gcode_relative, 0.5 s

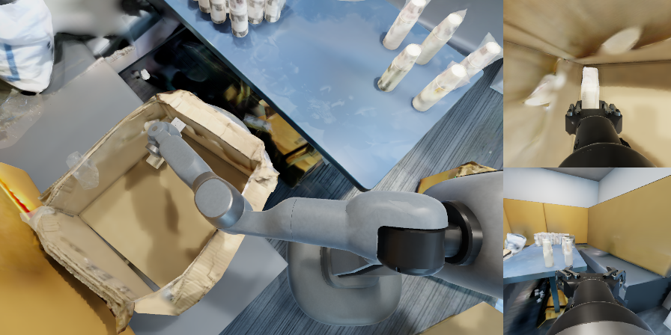R 305 -441 444, 89 39 -25, 41 -91 2, 103. L 358 829 47, 18 33 -93, -52 -76 -38, 51. Camera -23 470 1091, 28 0 -96, -1 -100 0

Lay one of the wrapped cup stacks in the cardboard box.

T2 G91 G1 X6.4 Y3.4 Z-6.3 A-0.4 B0.2 C0.4 S40.7
